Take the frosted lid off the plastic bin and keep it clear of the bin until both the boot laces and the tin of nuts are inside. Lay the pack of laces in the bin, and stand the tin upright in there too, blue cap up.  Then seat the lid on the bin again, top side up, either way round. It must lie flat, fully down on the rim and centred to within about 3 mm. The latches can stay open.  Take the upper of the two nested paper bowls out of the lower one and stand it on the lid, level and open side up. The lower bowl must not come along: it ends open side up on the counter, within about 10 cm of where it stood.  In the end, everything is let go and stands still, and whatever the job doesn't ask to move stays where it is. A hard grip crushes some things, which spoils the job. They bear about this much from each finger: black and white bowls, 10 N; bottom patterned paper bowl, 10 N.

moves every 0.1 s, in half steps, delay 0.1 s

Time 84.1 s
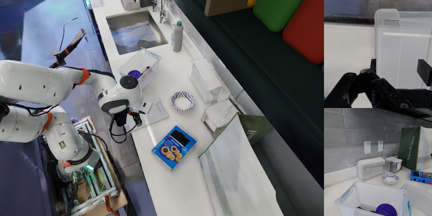C555 R465716386496599510458489590066e381589328

hold
hold
R511520508
R522542514
R528566517
R527586519
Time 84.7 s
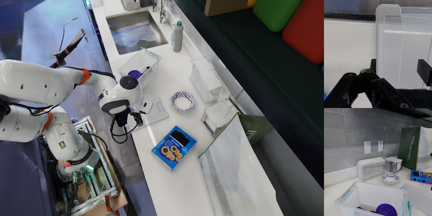C555 R468718387498599511457490590066e384588330

R520588517497500508500
R511580518497500508500
R508564515499502508500
R506548515501502506500
R504532513
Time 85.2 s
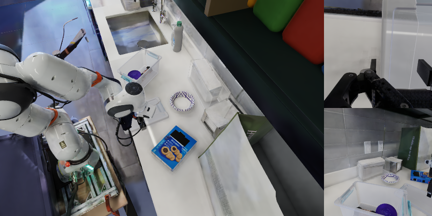C555 R470731388497600508457491590066e397586339

R504518513
R502510512
R502506512
R500506512
R498508510
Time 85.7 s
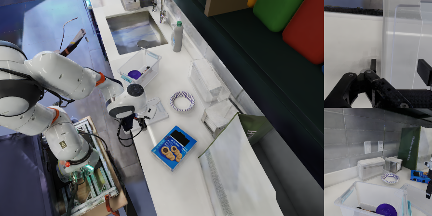C555 R470732388497600509457491590066e400586341

R499508508
R501506506
R502504502
hold
hold
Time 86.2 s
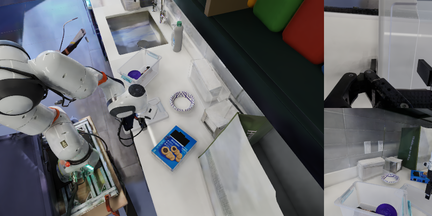C555 R470733389495599509458489590066e402586342

hold
hold
hold
R498500498500500500479
R498500498500500500479
R496502497500500500481
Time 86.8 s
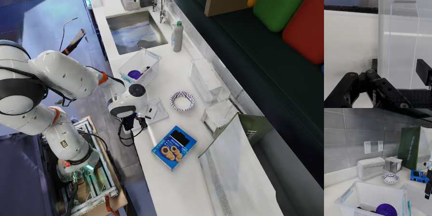C555 R471732390496599510458489590053e402586342

R493508493498500502491
R491508493498500502492
R491508493498500502492
R491508493498500502492
R491508493
R491508493
R491508493
R491508493
R491508493
R491508493
R491508493
R491508493
R491508493
R491508493
R491508493
R491508493
R493486495
R493464495
R492424497
R494382499
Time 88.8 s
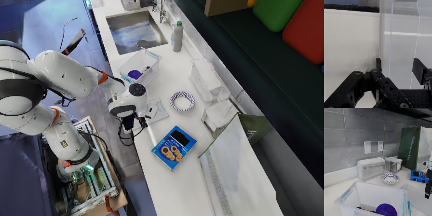C555 R470731389494599509457489590052e398586339

R503342505
R505318507501504494490
R505312505499504494490
R502316502497504493490
R503346519497502493490
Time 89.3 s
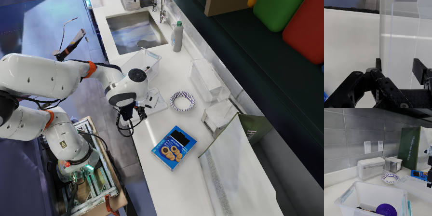C555 R470706392492599511456487589052e385588330

R504374537497498493490
R505416572497490495490
R503446606498482498490
R503468636498476500490
R504482653500474502490
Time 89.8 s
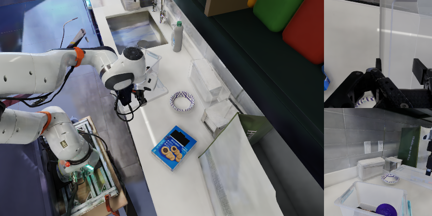C555 R470691404495599512447487584052e382589329

R511488662500472502490
R518490667502470500490
R522490669504470501490
R521490671506468501490
R521488671506468501490
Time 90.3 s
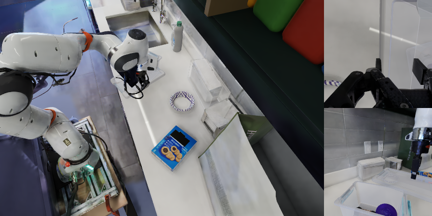C555 R469691431492599511433486573052e396586342

R519488671506468501490
R517488661506470501490
R515490650506472501490
R512498615504478501490
R511506587504484503490
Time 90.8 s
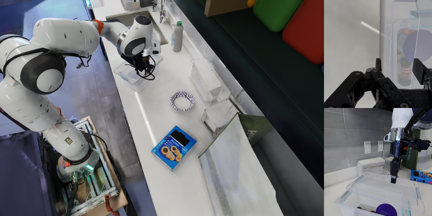C555 R471693457490599512421485559052e408588357

R507510556502490502490
R506512537
R504500527
R500490522
R499482520
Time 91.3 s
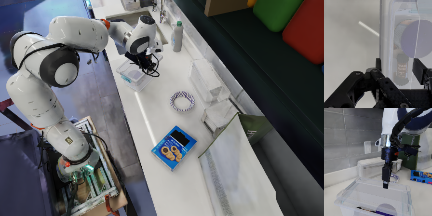C555 R472698462488599511419484556052e413590364

R499476518
R499476518
R497476518
R498480514
R497486508
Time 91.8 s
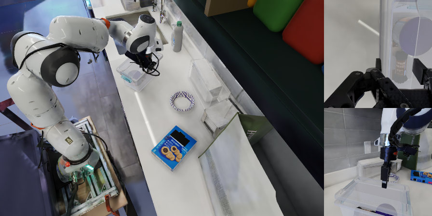C555 R472696464489599512418484555052e414590364

R498492500
R499496496
R499498494
R499498494
R499498494
R499498494
R499500494
R497500493
R497500495
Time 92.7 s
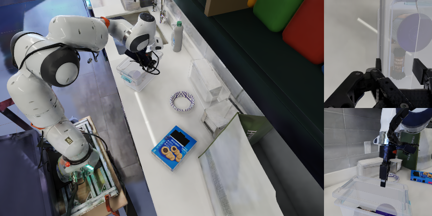C555 R473695465489599513418483555052e414590364

R497500495
R496500497
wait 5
R501510496
R501518496
R501522496
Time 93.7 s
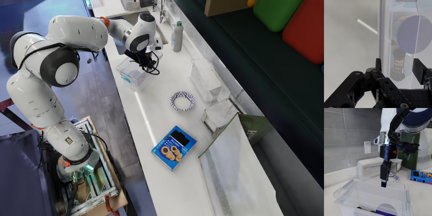C555 R472696464488599512418483555052e413590364

R502524500
R504520511
R505518519
R506516525502500498490
R505516529500500498490
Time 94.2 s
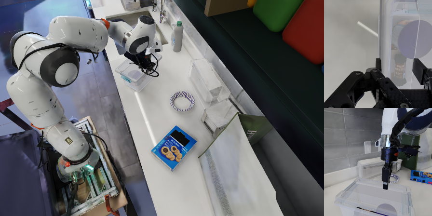C555 R471698463487599511418483555052e413590364

R508518528499500496490
R512518526497500495490
R515520523495502493490
R519520521491502493490
R519522519491502493490
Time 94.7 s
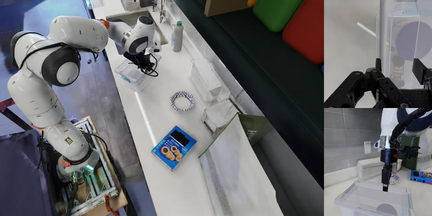C555 R470699463487599510418484555052e414591365

R520526517491502493490
R518524517493502495490
R518522515493502495490
R516518515495502495490
R516518515495502495490
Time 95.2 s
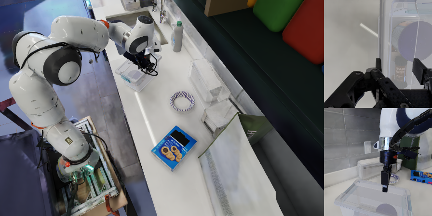C555 R470700463489599508418486555052e414591366

R516518517495500495490
R516518517495500495490
R514518514
R510518512
R507516505
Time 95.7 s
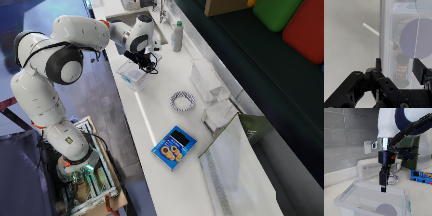C555 R471702465491599506418489556052e415592367

R506508501
R500500500
hold
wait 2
R500500500500500500514
R500500500500500500510
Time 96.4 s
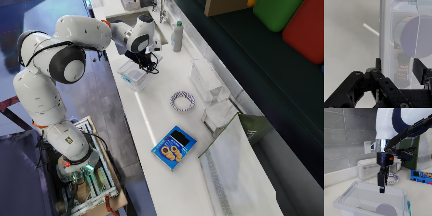C555 R472702466490599506418489556052e416592369

R500500498500500500510
R498496500
R498496498
R499496496
R499496496
R499496496
R499496496
R499496496
R499496496
R499474496
R499454496
R507432493
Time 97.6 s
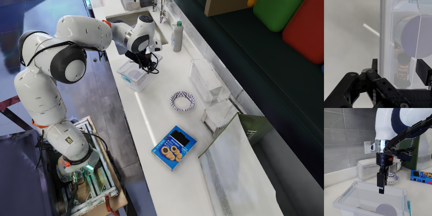C555 R472702466491599506418489556062e416592369

R516414488500504500500
R542426476496516497500
R566446466493526495500
R599476451489538494500
R623500443487546494500
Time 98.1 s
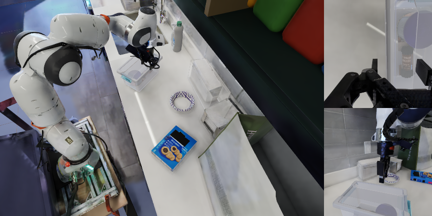C555 R480692462494600505424492564062e416592366

R641520439485552494460
R651536443485556492460
R648554451485558492463
R642566458485558492473
R631576468485554492482
